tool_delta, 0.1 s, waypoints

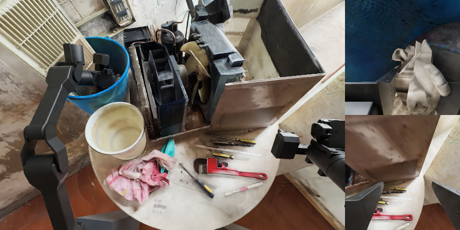R 342 433 165, 7 64 77, 100 -2 -8, 86. L -258 574 465, 36 75 56, -15 64 -75, 35. Camera 728, 0 89 46, 100 0 0

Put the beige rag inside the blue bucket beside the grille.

R501500499500500500500 L497514516494501498465
